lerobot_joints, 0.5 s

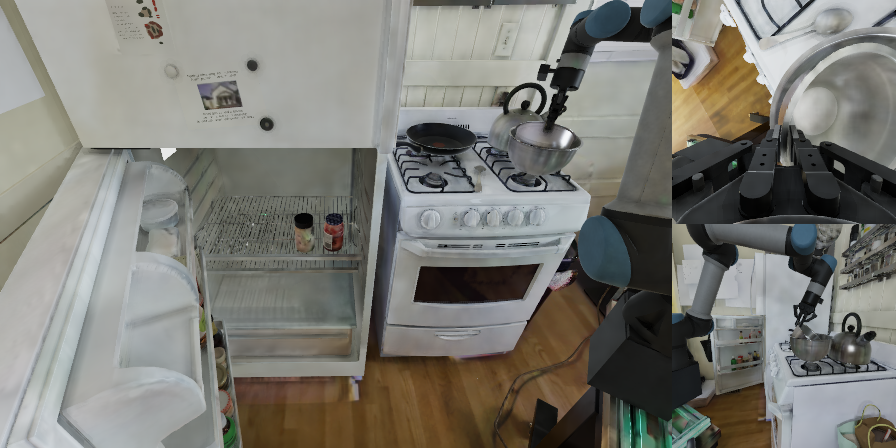R joints -251 -65 78 -80 -83 -75, 333 -478 197, -1 41 -91, 3 -91 -41, 8. Camera 316 696 553, 45 -67 -59, -83 -56 0
{"j1.pos": -251.3, "j2.pos": -64.8, "j3.pos": 77.9, "j4.pos": -80.0, "j5.pos": -83.3, "j6.pos": -74.8, "grip.pos": 10}

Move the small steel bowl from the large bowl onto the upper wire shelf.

{"j1.pos": -244.8, "j2.pos": -87.7, "j3.pos": 102.9, "j4.pos": -120.1, "j5.pos": -96.2, "j6.pos": -67.8, "grip.pos": 0}
